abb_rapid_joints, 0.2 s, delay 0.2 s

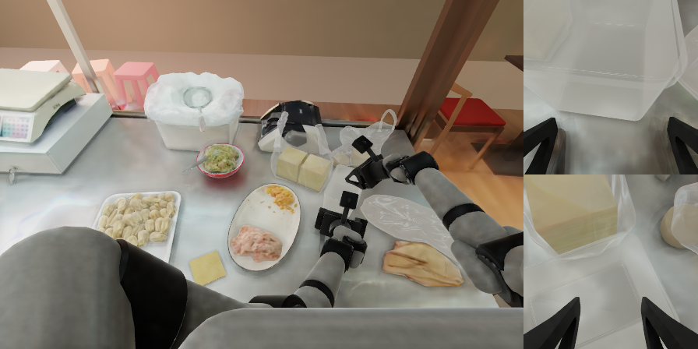R joints -19 22 -9 -72 -5 28 -44, 646 -231 90, 51 42 -75, 64 -77 1, 49. L joints 15 -32 -17 -52 -33 3 12, 537 -181 20, 82 -29 -50, -34 -94 -1, 89. Torso joints 708. Base. Camera 65 61 681, 71 0 -71, 0 -100 0
T_ROB_R: MoveAbsJ [-18.6,22.0,-8.8,-71.6,-4.6,28.2,-44.4], vmax, fine, tool0;
T_ROB_R: g_MoveTo 48.9;
T_ROB_L: MoveAbsJ [15.0,-31.8,-17.5,-51.6,-33.1,2.8,12.1], vmax, fine, tool0;
T_ROB_L: g_MoveTo 88.9;
Set_torso [707.8];
Set_base [0.0,0.0,0.0];

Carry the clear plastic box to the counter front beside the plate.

T_ROB_R: MoveAbsJ [-18.6,22.2,-9.3,-71.6,-4.9,30.1,-44.0], vmax, fine, tool0;
T_ROB_R: g_MoveTo 49.3;
T_ROB_L: MoveAbsJ [13.4,-32.9,-13.7,-48.7,-34.5,1.0,11.4], vmax, fine, tool0;
